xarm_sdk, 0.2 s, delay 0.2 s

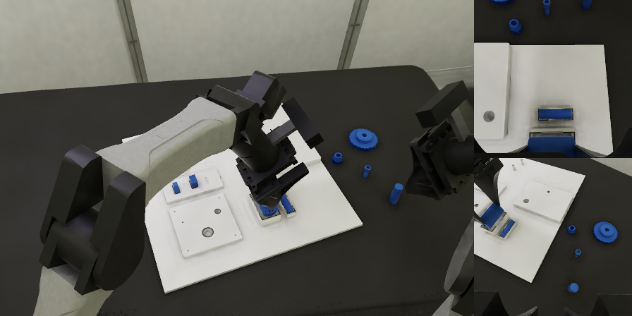R 283 -374 125, 57 41 -71, 57 -82 -1, 31. L 358 -131 59, 9 -49 -87, -98 -19 1, 54. Camera -121 -5 711, 66 -10 -75, -16 -99 -1
right.set_servo_cartesian([283.4, -373.6, 125.0, -179.3, -44.6, 34.4])
right.set_gripper_position(361)
left.set_servo_cartesian([358.1, -130.9, 58.6, 179.6, -29.6, -78.7])
left.set_gripper_position(621)

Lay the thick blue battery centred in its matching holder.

right.set_servo_cartesian([283.5, -373.5, 125.0, -179.5, -44.6, 34.5])
right.set_gripper_position(357)
left.set_servo_cartesian([356.8, -128.9, 53.9, 179.3, -29.1, -78.5])
left.set_gripper_position(476)
